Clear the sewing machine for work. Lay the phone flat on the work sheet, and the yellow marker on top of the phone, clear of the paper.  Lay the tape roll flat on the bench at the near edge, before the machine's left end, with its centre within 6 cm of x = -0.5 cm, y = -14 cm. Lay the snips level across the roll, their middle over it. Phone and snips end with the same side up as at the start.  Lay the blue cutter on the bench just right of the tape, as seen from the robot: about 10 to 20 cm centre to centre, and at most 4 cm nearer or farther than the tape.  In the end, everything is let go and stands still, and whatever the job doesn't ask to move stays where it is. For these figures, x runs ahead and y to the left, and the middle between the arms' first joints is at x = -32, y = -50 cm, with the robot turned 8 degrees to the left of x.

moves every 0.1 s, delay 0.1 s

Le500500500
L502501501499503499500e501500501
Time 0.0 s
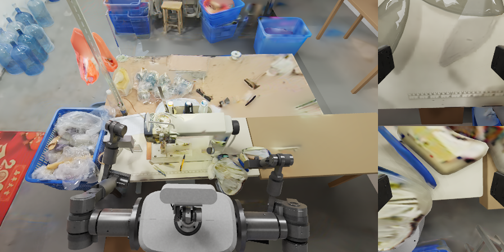C557 R612814369498597525600502501094e627797304 L398807392500600499600500501094e392780338

L503503503499506498500e501499502
L503503506499507496500e501498502
L504504508499509495500e502497503
L505505510499511495500e502496504
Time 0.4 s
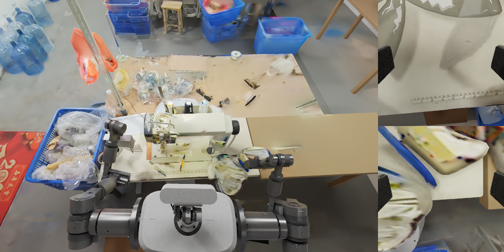C557 R612814369498597525600502501094e627797304 L398809394503600498600497493094e392780339

L506506511499513494500e502496505
L507506512500515493500e502495505
L508507513500516492500e502495506
L509508514501516490500e503493507
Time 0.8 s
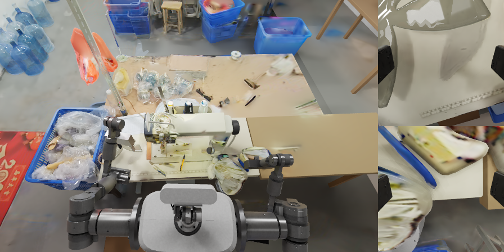C557 R612814369498597525600502501094e627797304 L401812400512599495594487469094e393777341

L510507515502517489500e503493507
L512507516503518489500e503492508
L514507516503518488500e503491508
L515507516504518487500e503491508
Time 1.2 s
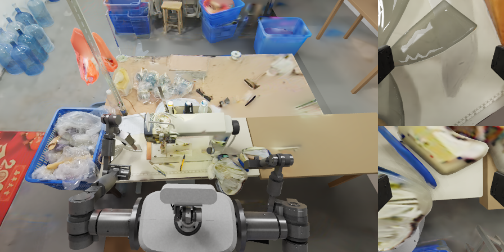C557 R612814369498597525600502501094e627797304 L405815407527596494579474445094e394774344

L516506516506519487500e503491508
L517505516508518487500e504492508
L519505516509517486500e504491508
L520504516509517486500e503491508
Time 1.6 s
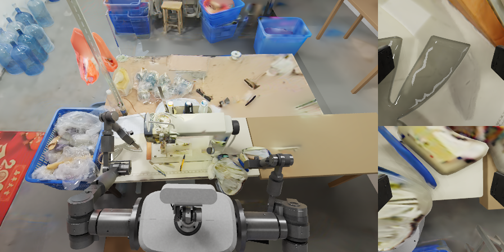C557 R612814369498597525600502501094e627797304 L412818414543590494555469423094e395770348

L521502515510516486500e503490509
L521500515511515486500e504491508
L522500514511514487500e503491507
L522499513511512487500e503492506
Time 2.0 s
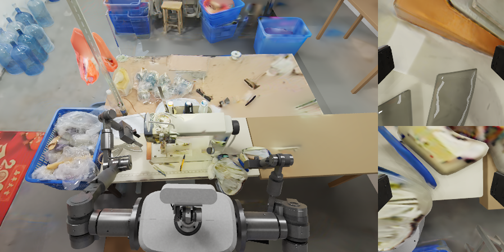C557 R612814369498597525600502501094e627797304 L419819420557582495532473409094e396767350

L521498512512511488500e504492506
L520497512512509489500e504493505
L520496511511508490500e503493505
L518496509510507491500e502493505
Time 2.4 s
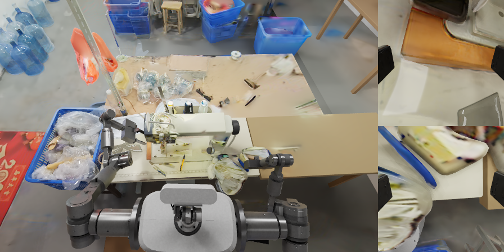C557 R612814369498597525600502501094e627797304 L427819425569572499513485402094e397764353

L516496508509506492500e502493505
L514496507507505493500e501494504
L512496505506504495500e501495503
L509497503505503496500e502498502
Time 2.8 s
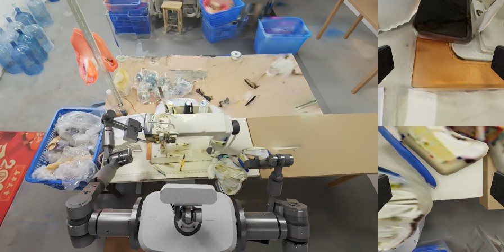C557 R612814369498597525600502501094e627797304 L434818428576564500504496400094e398761355

L506499502503502497500e501499501
L503499501e501499501
L502499500
L502499499
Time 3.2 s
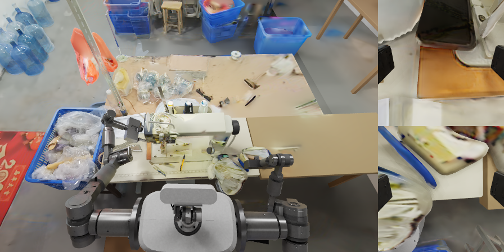C557 R612814369498597525600502501094e627797304 L435817429578562501502500400094e399761355

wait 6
L504501499
L508501499
L511502499500501500500
L511503499500502501500
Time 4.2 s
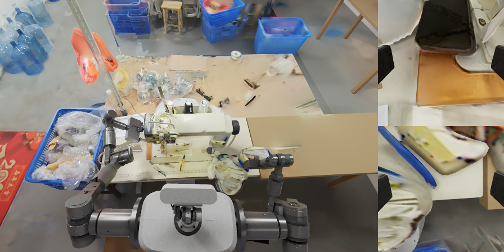C557 R612814369498597525600502501094e627797304 L438817429579562501501501400094e400761355

L510502499
L510502499
L510503499500501500500
L510503498
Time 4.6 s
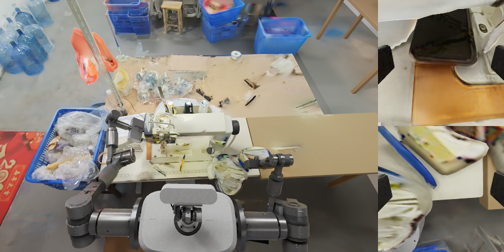C557 R612814369498597525600502501094e627797304 L442818428578562500499500400094e403761355

L511502499499502500500
L511502499e504497502
L510501500
L510502499500501500500
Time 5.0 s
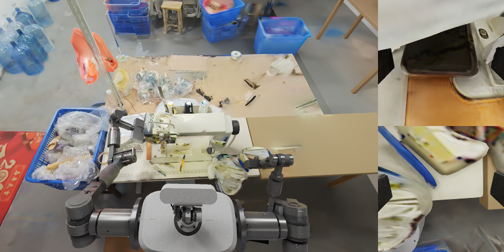C557 R612814369498597525600502501094e627797304 L447819428578562498497500400094e405761355

L510503498
L509503499
L507506500
L503509500
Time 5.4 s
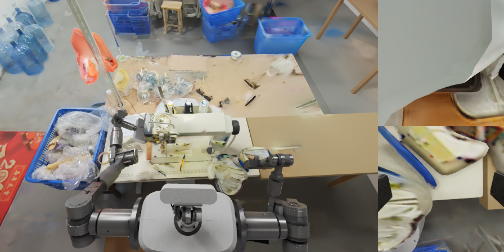C557 R612814369498597525600502501094e627797304 L450821427578562497497500400094e407761355

L501506500500500500466
L500502500500500500466
L500500500501500500483
L500500500501500500483
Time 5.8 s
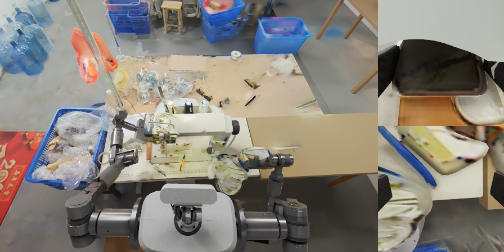C557 R612814369498597525600502501094e627797304 L451822427578562497497499400078e407761355

L500501500500500500483
L500498500
L500494500
L488489499500501500490
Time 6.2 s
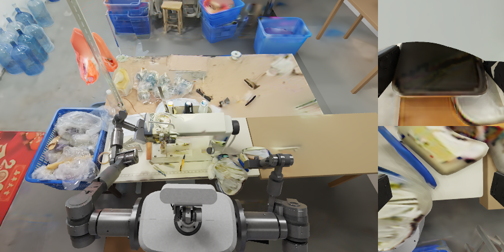C557 R612814369498597525600502501094e627797304 L451822427578562497496500400078e406761355

L476483498
L467479497500502500490
L464476498
L462474498501502500490
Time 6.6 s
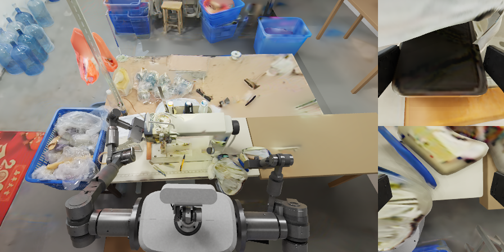C557 R612814369498597525600502501094e627797304 L441815426578562495494499400078e401759356

L462475497
L466477498500501500490
L470480498500502500490
L483488500
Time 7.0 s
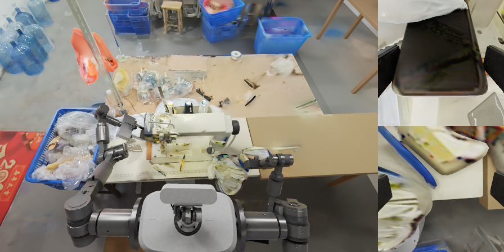C557 R612814369498597525600502501094e627797304 L425804425578562493491500400078e392754358

L495496501
hold
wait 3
L497501503500498500490e498503498
L487506511500493502490e491506495
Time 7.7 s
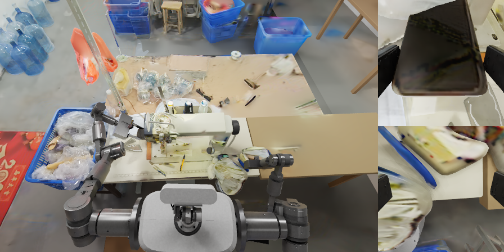C557 R612814369498597525600502501094e627797304 L423803425578562493491500400078e388753358

L475511520501487504490e483510491
L463515527502482506490e474514486
L455517531502479507490e467515482
L451516531502478506490e462513479
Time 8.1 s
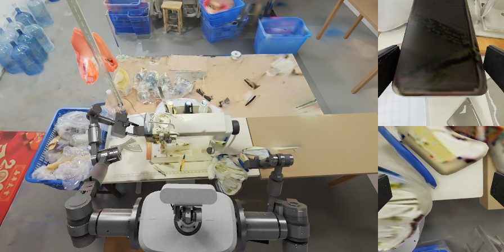C557 R612814369498597525600502501094e627797304 L412808435573567510513502401078e381756354

L452514529502477504490e459512476
L456511526502478502490e459511473
L462510520502480501490e460509472
L471509513501481499490e462507471
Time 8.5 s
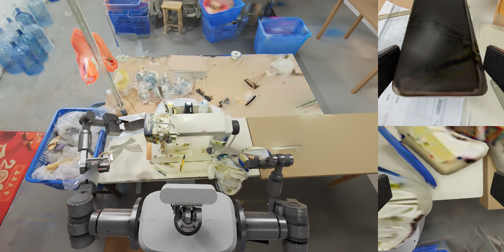C557 R612814369498597525600502501094e627797304 L391814449561570538548506412078e363761343

L480509506500484497490e465505472
L487510501499487496490e470502475
L492508499499489496490e476500480
L496507497499492496490e482500484
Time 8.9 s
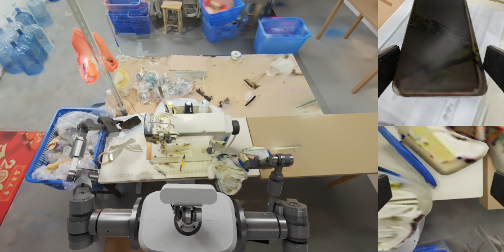C557 R612814369498597525600502501094e627797304 L385817450556567549564503423078e352763334

L498505497499496498490e490500491
L499502498e496500496
hold
hold
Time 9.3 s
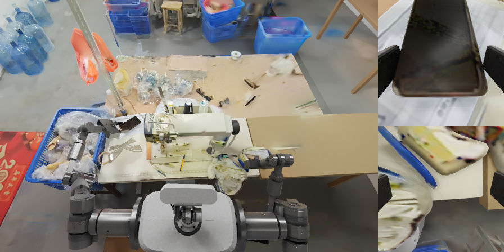C557 R612813369498597525600502501094e627797304 L385819449555567551568500427078e348763331

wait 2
L501505500
L503510500501499499490
L504511500
L504512500
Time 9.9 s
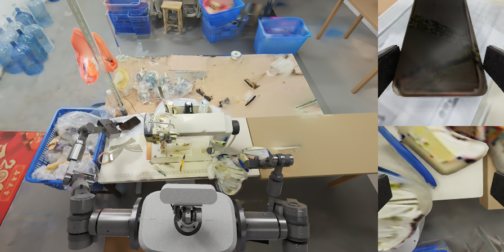C557 R612814369498597525600502501094e627797304 L385821449554566552569500427078e348764330

L504511501
L504510501
L502506500500501500517
L501502500500501500517
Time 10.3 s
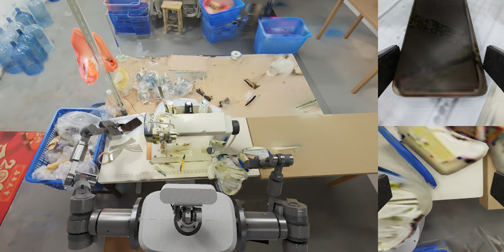C557 R612814369498597525600502501094e627797304 L386824450555565552568501427082e350765330

L500500500500500500508
hold
hold
hold
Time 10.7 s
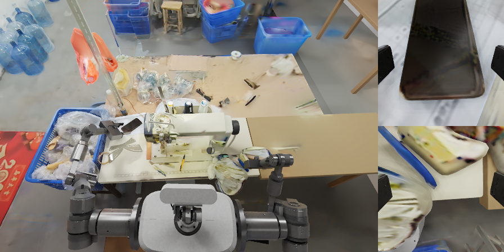C557 R612813369498597525600502501094e627797304 L386825450555565552568501427094e350765331

L500492500
L501482500
L497483492496504506460
L493488485493508512460
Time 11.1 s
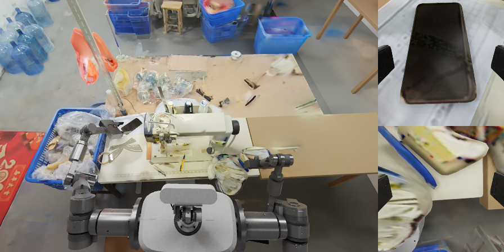C557 R612813369498597525600502501094e627797304 L387820448555568549567500425076e348762332

L492488484493510514461
L492489483492510514477
L495493491496506508491
L498497499500502502500
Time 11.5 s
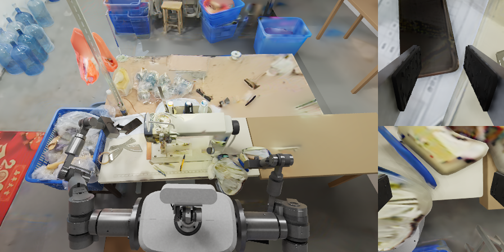C557 R612813369498597525600502501094e627797304 L385816443547580536557503418039e345755335

hold
hold
hold
L501499498500501501500e501501500
L504498494500505503500e505506500
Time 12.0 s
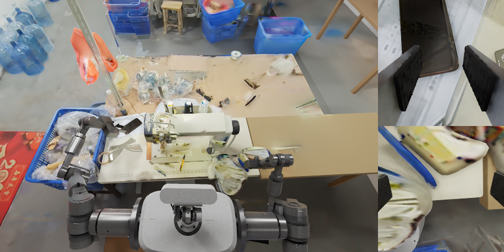C557 R612813369498597525600502501094e627797304 L384816442547581536556504417038e345755336

L506498489501509506500e511512500
L506498483502512508500e515519497
L501497478502513510500e519524495
L494498473501513511500e524527494
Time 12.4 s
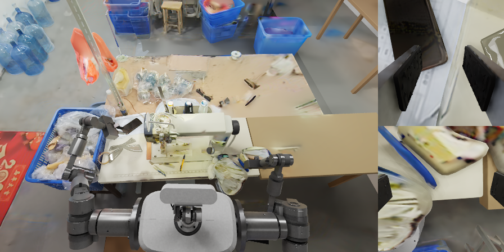C557 R612813369498597525600502501094e627797304 L385815437543585531543511410038e350760335

L485500468500511512500e528530493
L476502461499508513500e530531490
L470504453497505513500e531531488
L468507445494502511500e532529488
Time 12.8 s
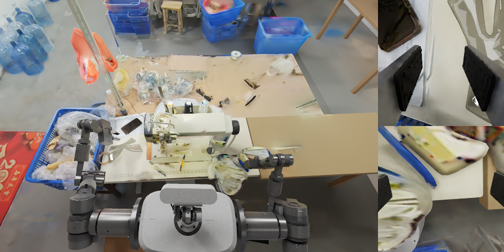C557 R612813369498597525600502501094e627797304 L375815419528593524525517405038e362774331

L468509439492499509500e532526488
L473509435490497507500e531523487
L480509436490496504500e528519488
L487508442491495502500e524516489
